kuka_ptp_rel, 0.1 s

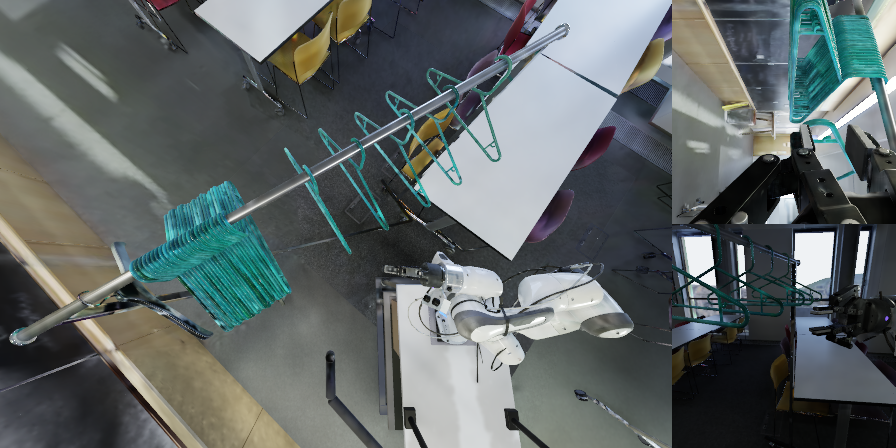R joints -57 52 133 -145 18 200 37, 505 -262 650, 99 -13 0, 0 0 100, 30. Camera 665 -274 1329, 0 -19 -98, -100 -1 0

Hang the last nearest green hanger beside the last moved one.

PTP_REL {A1 0.08, A2 0.01, A3 -0.03, A4 0.03, A5 0.09, A6 0.03, A7 -0.13}
GRIP(30.3)
